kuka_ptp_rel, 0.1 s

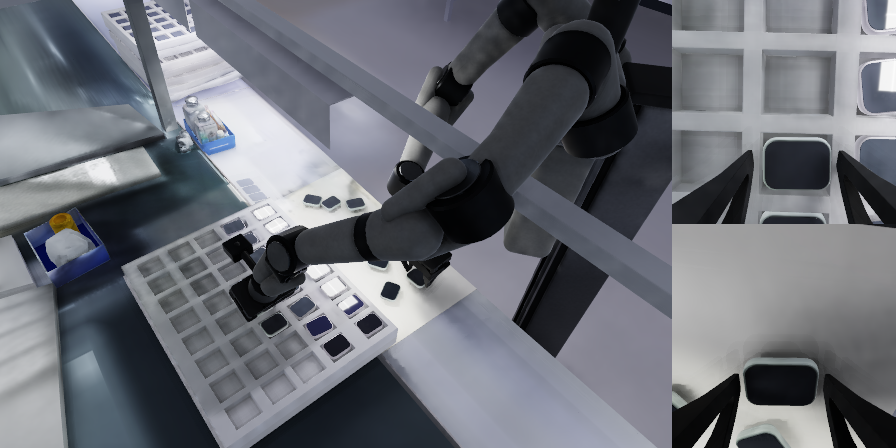R joints -32 8 -82 -96 -75 -62 -73, 186 112 5, 1 0 -100, -84 53 0, 56. L joints -58 57 -76 -76 59 25 -21, 474 327 81, 35 -25 -90, -56 -83 1, 56. Camera 170 806 846, 20 -67 -71, -96 -29 0

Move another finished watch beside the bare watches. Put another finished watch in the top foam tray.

R: PTP_REL {A1 -0.13, A2 0.07, A3 0.00, A4 -0.04, A5 0.12, A6 -0.03, A7 -0.06}
R: GRIP(62.3)
L: PTP_REL {A1 0.02, A2 -0.06, A3 0.00, A4 0.07, A5 -0.08, A6 0.00, A7 0.00}
L: GRIP(62.3)
